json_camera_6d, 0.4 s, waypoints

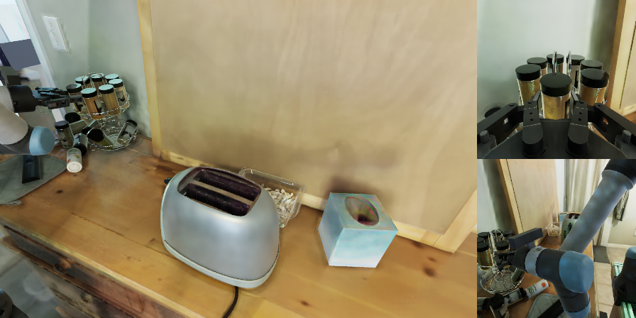R -524 -200 798, 68 -23 70, 71 46 -54, 40. Camera 526, 5 -82 -57
{"arm": {"position": [-0.524, -0.200, 0.798], "rotation": [0.194, -0.859, -0.474, 0.711, 0.456, -0.536], "gripper": 0.040}}

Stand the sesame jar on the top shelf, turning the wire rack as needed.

{"arm": {"position": [-0.525, -0.201, 0.797], "rotation": [0.190, -0.856, -0.481, 0.711, 0.458, -0.534], "gripper": 0.051}}
